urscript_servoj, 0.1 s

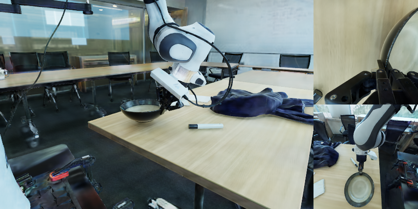R joints -10 29 20 -120 31 141 -33, 545 177 73, -11 47 -88, -22 85 48, 7. Camera 77 -371 321, 60 74 -29, 78 -63 0
servoj([-0.1725, 0.5112, 0.3481, -2.0936, 0.5480, 2.4661, -0.5837])
rq_move(234)

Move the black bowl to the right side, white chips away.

servoj([-0.1715, 0.4753, 0.3458, -2.0971, 0.5437, 2.4215, -0.5518])
rq_move(255)
